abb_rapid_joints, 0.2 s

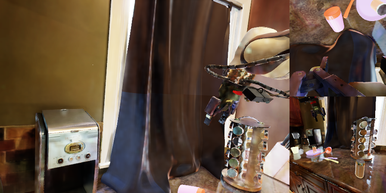R joints -4 -35 5 -143 6 128 -5, 453 18 375, 34 5 -94, -4 100 3, 88. Camera 55 584 517, 84 -53 -10, -52 -85 9
MoveAbsJ [-4.5,-35.1,5.2,-142.9,6.5,128.2,-5.4], vmax, fine, tool0;
g_MoveTo 87.6;

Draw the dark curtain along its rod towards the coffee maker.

MoveAbsJ [-7.0,-22.4,0.9,-129.0,12.1,133.6,-12.4], vmax, fine, tool0;
